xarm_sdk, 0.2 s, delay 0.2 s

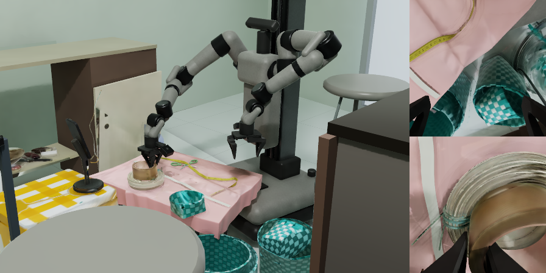R 503 -57 65, -1 1 -100, 97 26 -1, 17. L 242 222 152, 0 0 -100, -94 34 0, 89. Camera 1285 1516 832, -52 -78 -34, -83 55 0
right.set_servo_cartesian([502.9, -57.3, 65.2, -179.7, -0.6, 104.9])
right.set_gripper_position(159)
left.set_servo_cartesian([242.3, 222.2, 151.9, -180.0, 0.1, -109.8])
left.set_gripper_position(842)

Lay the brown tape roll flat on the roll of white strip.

right.set_servo_cartesian([502.1, -58.2, 61.9, -179.8, -0.1, 105.6])
right.set_gripper_position(311)
left.set_servo_cartesian([242.1, 222.1, 151.7, -180.0, 0.0, -109.8])
